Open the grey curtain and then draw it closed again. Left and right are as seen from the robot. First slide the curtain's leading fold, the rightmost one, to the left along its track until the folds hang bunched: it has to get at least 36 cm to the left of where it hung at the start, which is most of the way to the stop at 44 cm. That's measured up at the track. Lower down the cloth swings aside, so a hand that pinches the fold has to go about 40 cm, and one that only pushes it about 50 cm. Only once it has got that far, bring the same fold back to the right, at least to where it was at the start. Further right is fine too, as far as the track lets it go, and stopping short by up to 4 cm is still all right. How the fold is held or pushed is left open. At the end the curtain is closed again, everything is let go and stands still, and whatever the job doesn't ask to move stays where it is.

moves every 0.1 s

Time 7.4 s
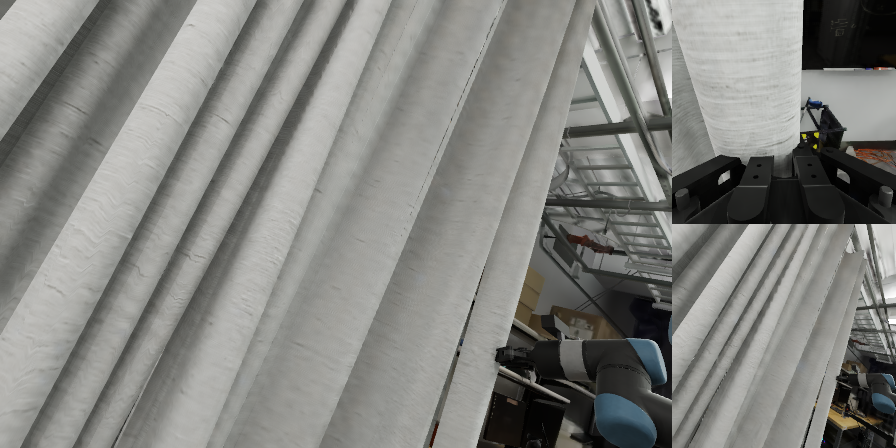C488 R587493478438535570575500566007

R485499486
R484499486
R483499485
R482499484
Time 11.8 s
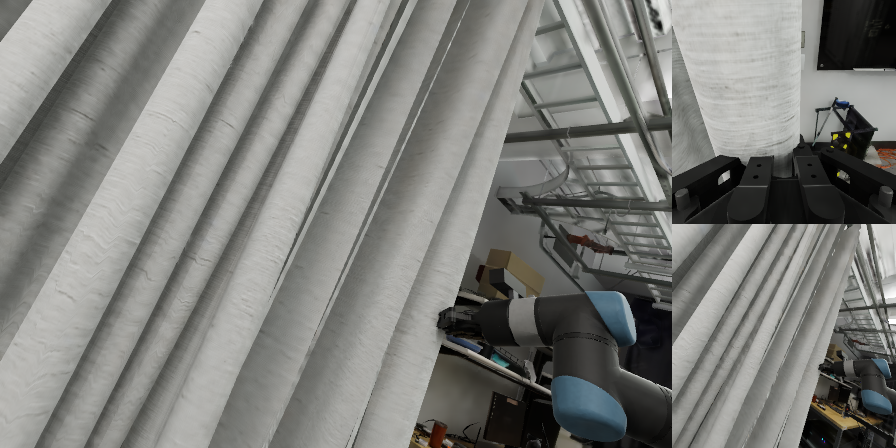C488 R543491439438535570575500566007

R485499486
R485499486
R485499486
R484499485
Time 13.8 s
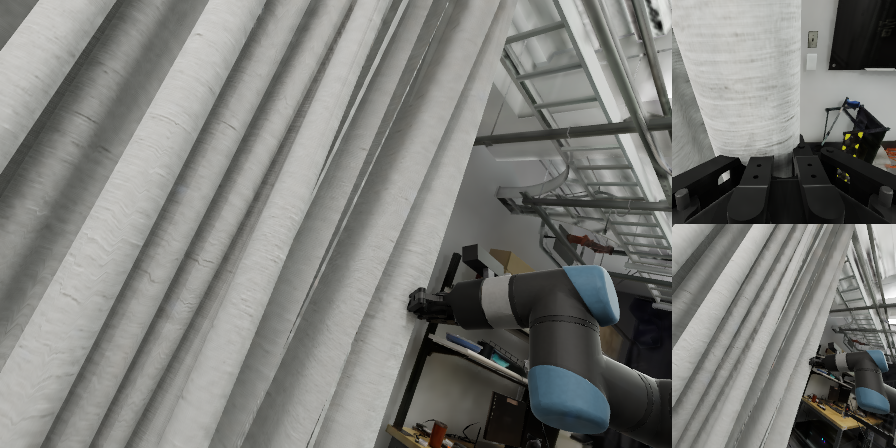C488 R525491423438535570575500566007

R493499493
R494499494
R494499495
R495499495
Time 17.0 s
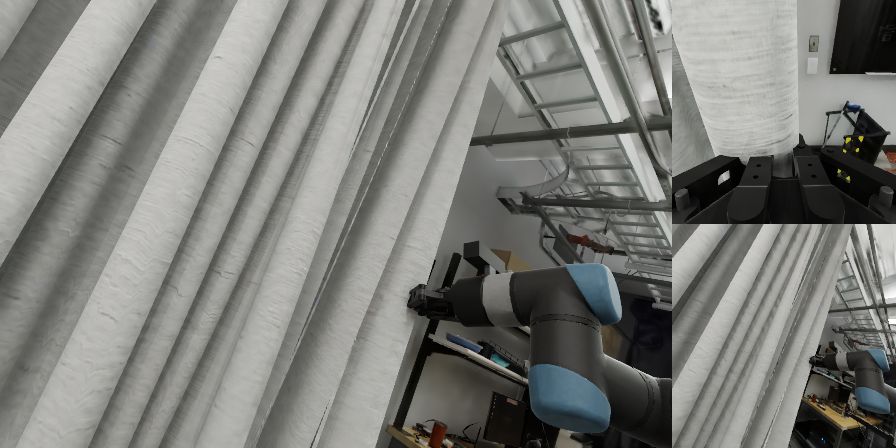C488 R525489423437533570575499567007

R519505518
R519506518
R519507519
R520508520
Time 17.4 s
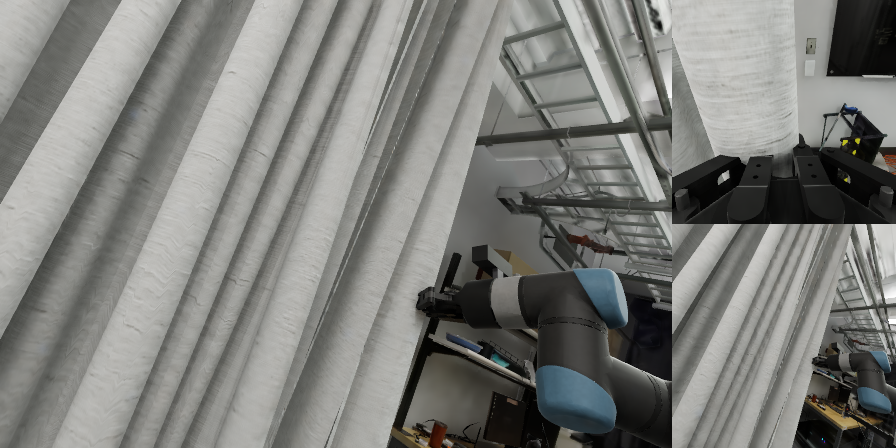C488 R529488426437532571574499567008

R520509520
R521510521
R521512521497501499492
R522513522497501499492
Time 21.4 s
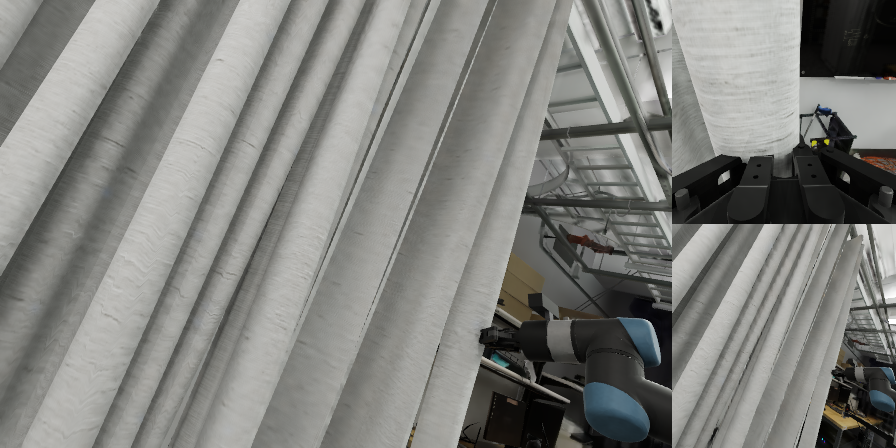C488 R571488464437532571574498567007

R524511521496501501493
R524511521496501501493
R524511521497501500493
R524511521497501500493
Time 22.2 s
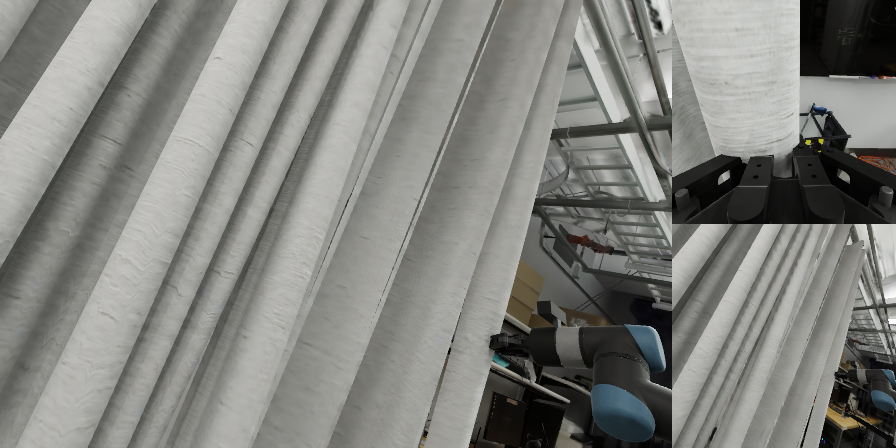C488 R579488471437533570574498567007

R524511521497501501493
R524511521497501501493
R524511521497501500493
R524511521497501500493
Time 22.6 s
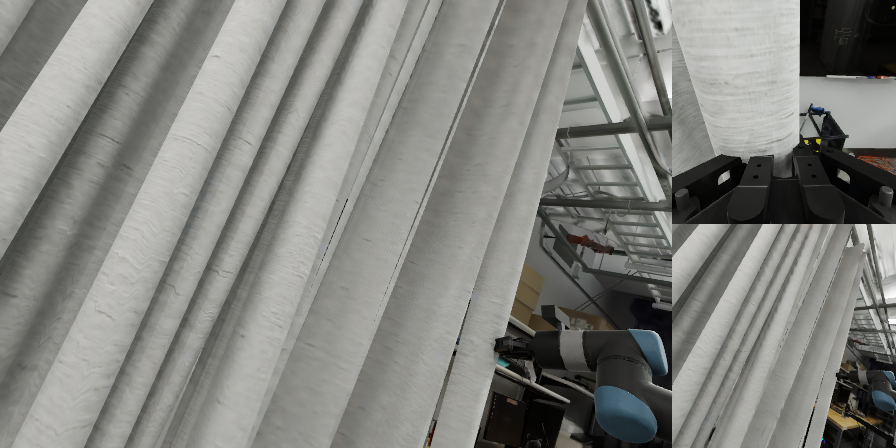C488 R584488476437533570574498567007

R523511519497501500493
R522511518497501501493
R521511517497501501493
R520511516497501501493
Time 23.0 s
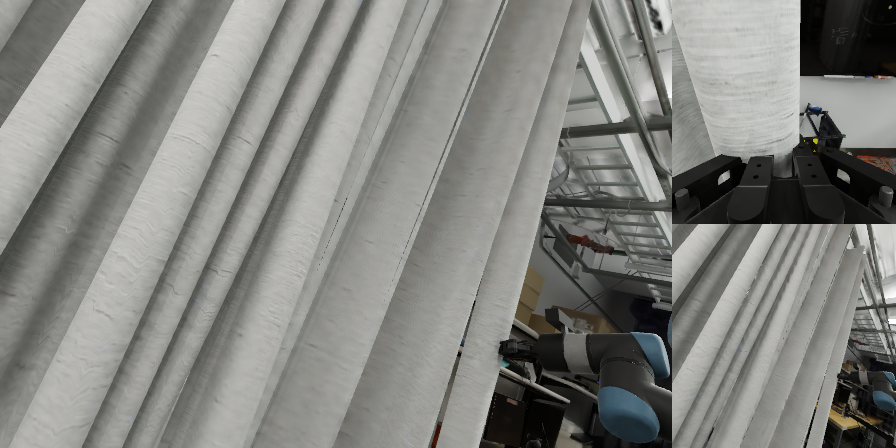C488 R588488479437533570574498567007

R518511515497501501493
R517510514497501500493
R516510513497501500493
R515510513497501500493
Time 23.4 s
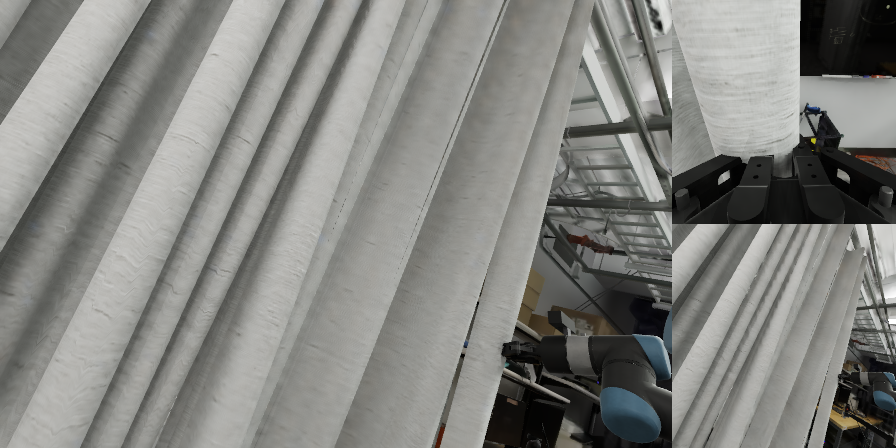C488 R591488482437533570574498567007

R515511512497502501493
R514511511497502501493
R513511510497501501493
R512511509
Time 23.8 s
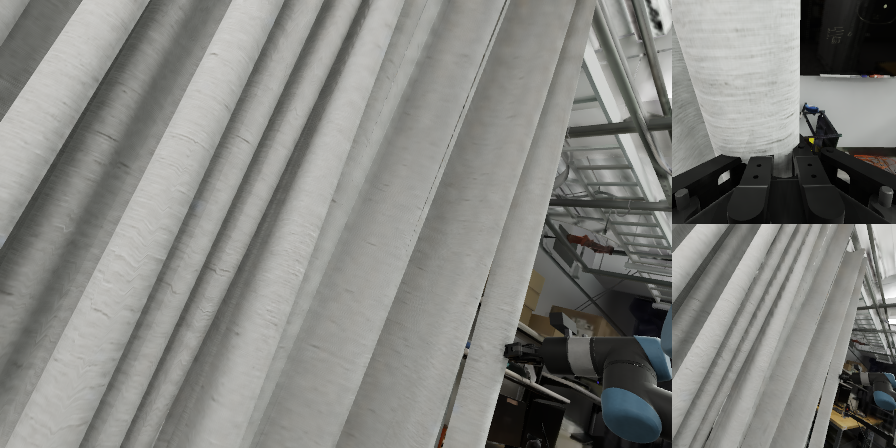C488 R593488484437533570574498567007

R511510509
R511510508
R510510508
R510510508
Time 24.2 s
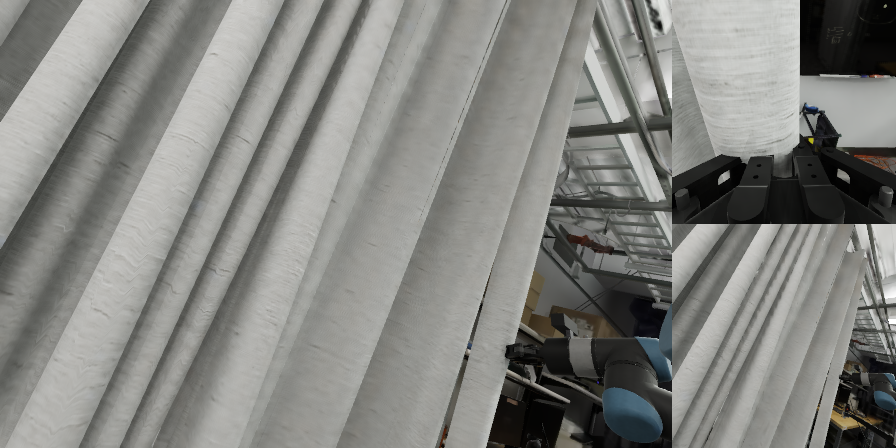C488 R594488485437533570574498567007

R510510507
R510510507
R509511507
R509511507
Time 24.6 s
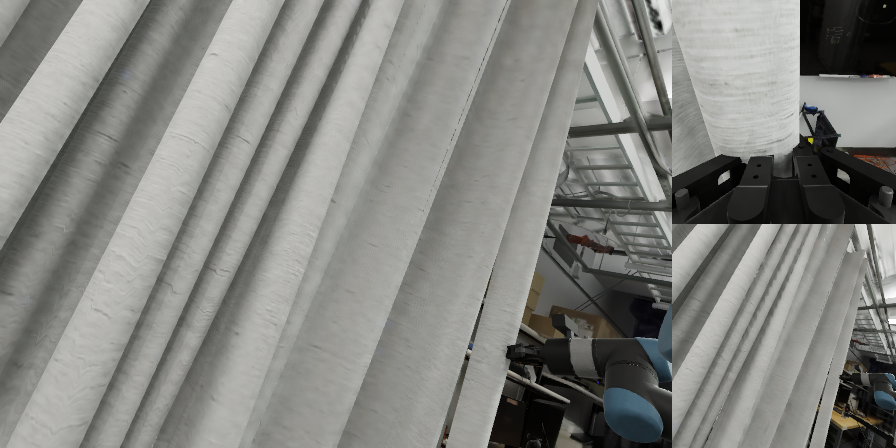C488 R595488485437533570574498567007

R509511507
R509510506
R509510506
R509510506
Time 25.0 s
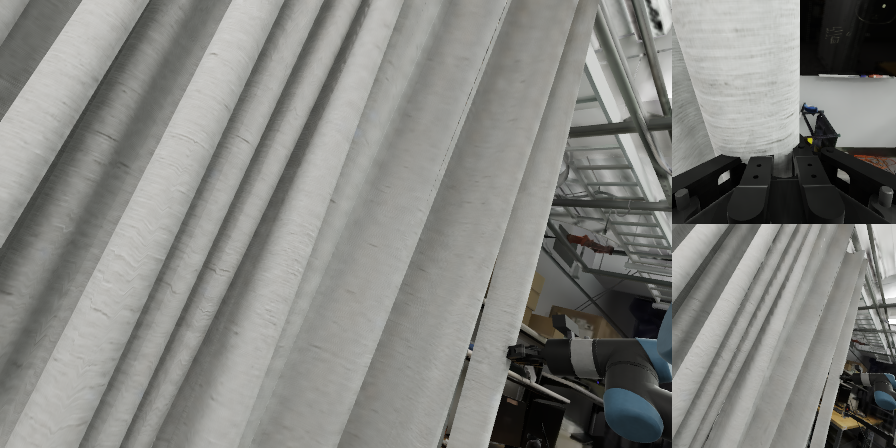C488 R596488486437533570574498567007

R509510507
R509511506
R508511506
R508511505
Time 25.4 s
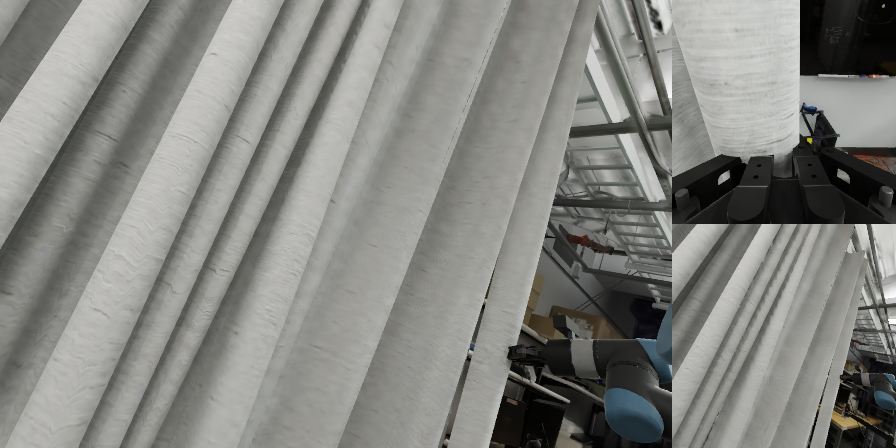C488 R596488487437533570574498567007

R507511505
R507510504
R506510504
R506510504
R506510504
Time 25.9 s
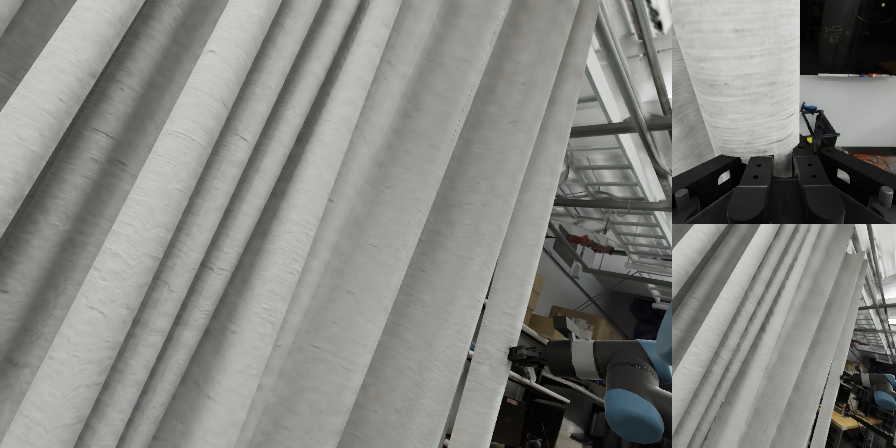C488 R597489487437533570574499567007

R505509503
R504507503
R503506502
R502504501
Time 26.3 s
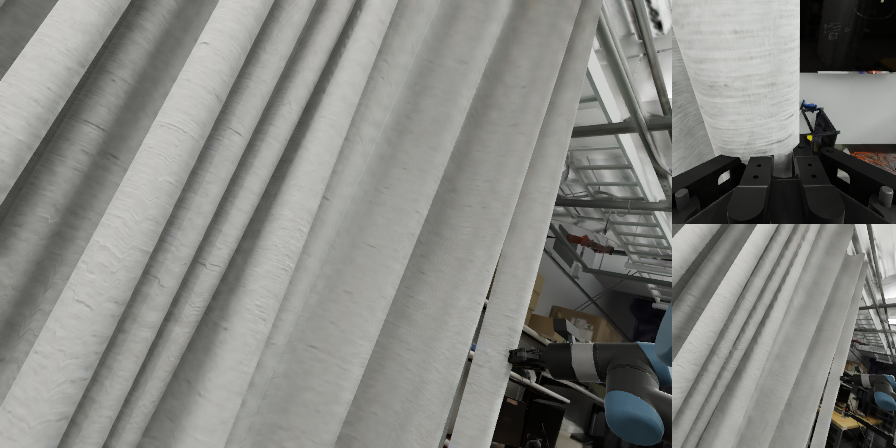C488 R598490488437534570574500567007

R501503501
hold
hold
hold
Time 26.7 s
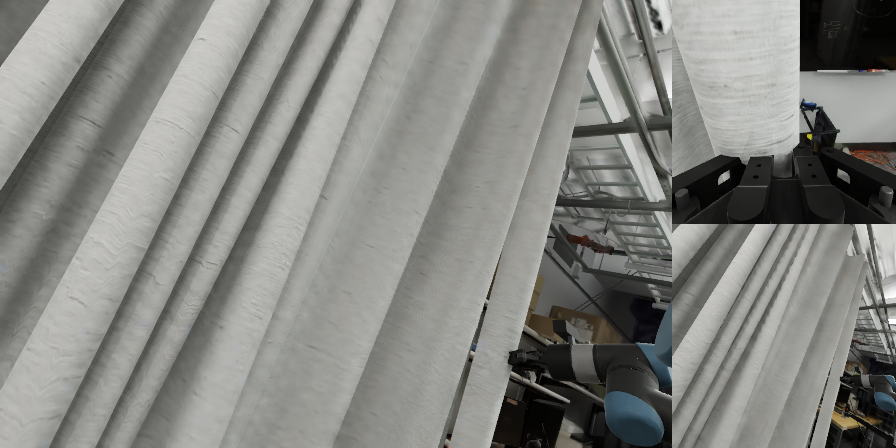C488 R598491488437534570575500567007

hold
hold
hold
R500500499500500500540
R500500499500500500540
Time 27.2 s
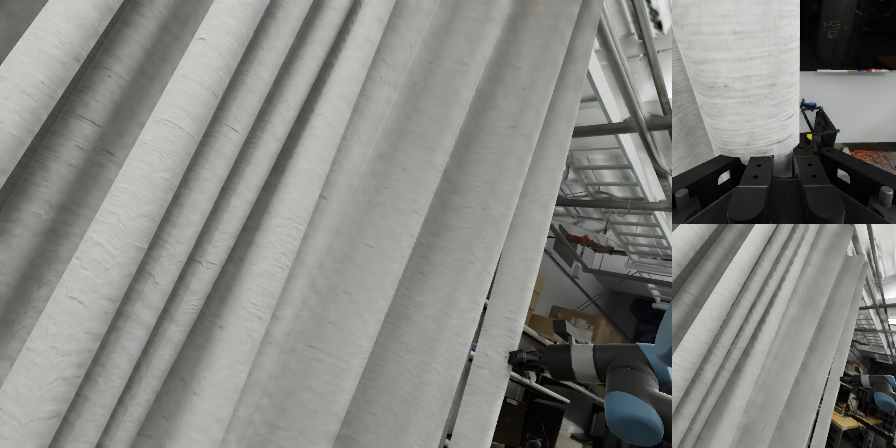C488 R598491488437534570575500567007

R500500499500500500540
R500499499500500500540
R500499499501500500540
R499498500501500500540
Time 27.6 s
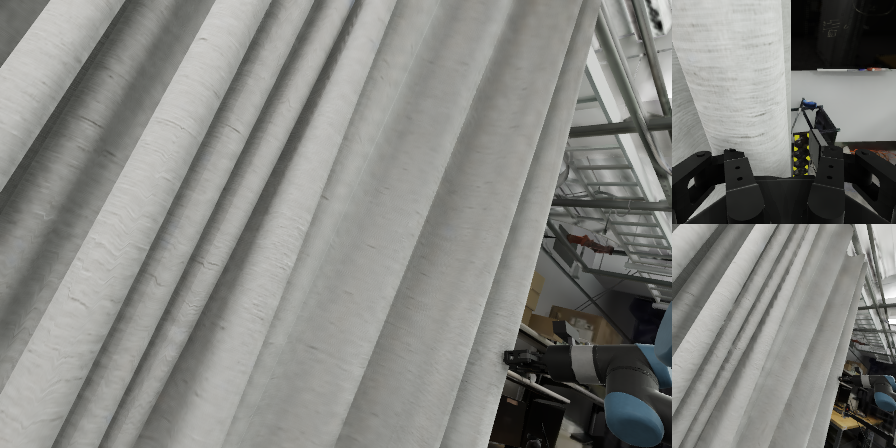C488 R598491488437535570575501566047

R499498500501500500538
R499497500501500500538
R499498500500500500529
R499499500500500500515
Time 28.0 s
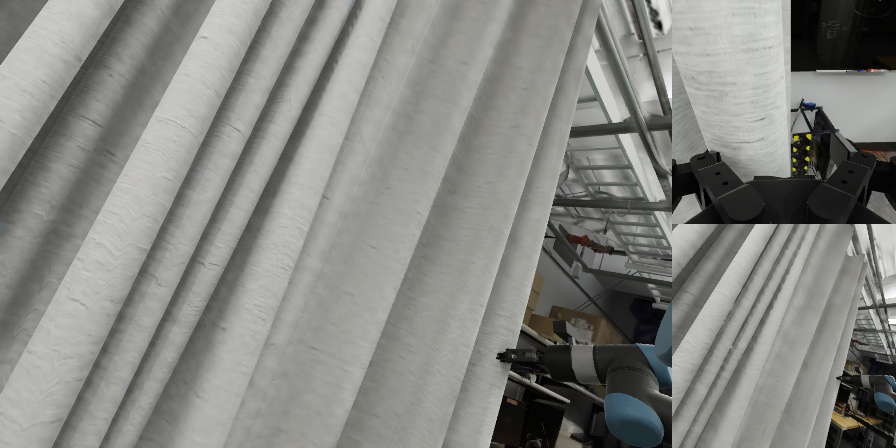C488 R598491488438534570575500566084

hold
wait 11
R510499485
R528498454500500499500
R542499423
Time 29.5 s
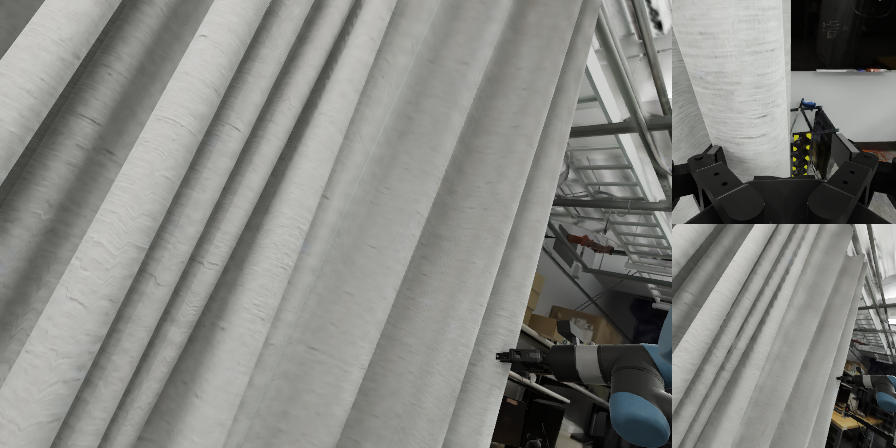C488 R599490486438534570575500566085

R543501415
R532502431
R520503454
R510503475
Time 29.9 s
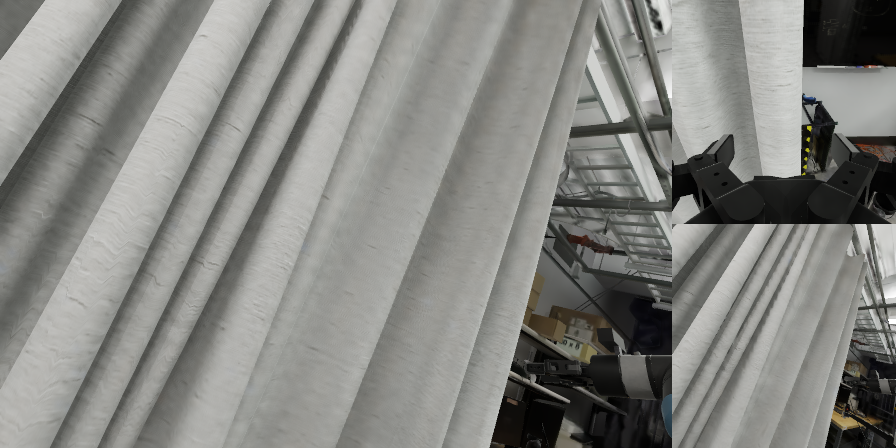C488 R609490467438535570575499566085

R505503488
R502503494
R501502497
R501502498
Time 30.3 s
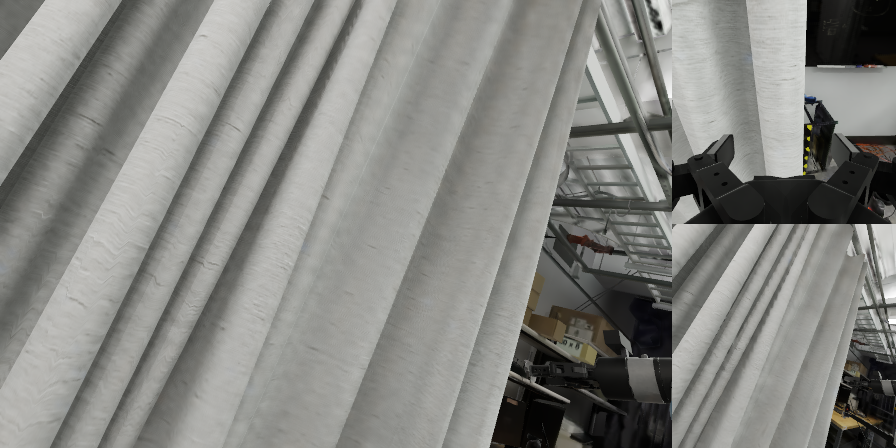C488 R610490465438535570575499566085

hold
hold
hold
hold
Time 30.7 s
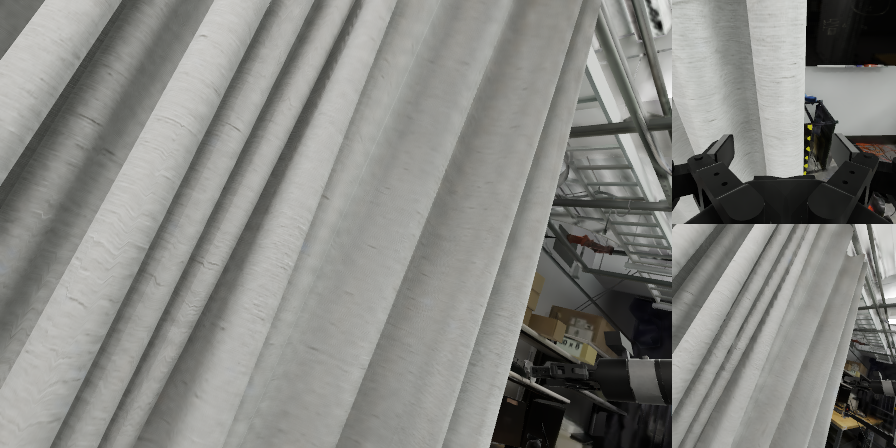C488 R610491465438535570575500566085

hold
hold
hold
hold
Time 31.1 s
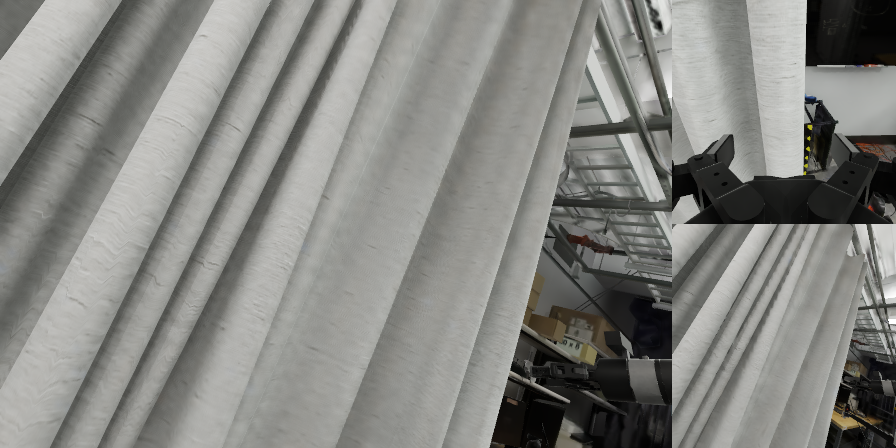C488 R610491465438535570575500566085

hold
hold
hold
hold
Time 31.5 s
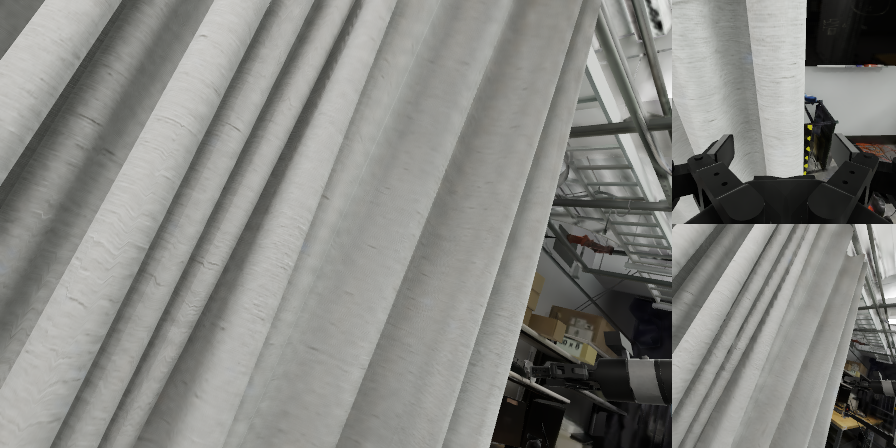C488 R610491465438535570575500566085

hold
hold
hold
hold
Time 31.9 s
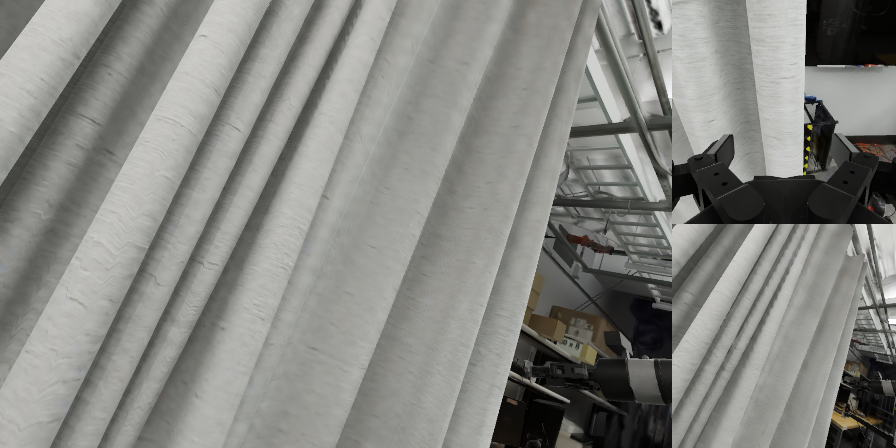C488 R610491465438535570575500566085

done
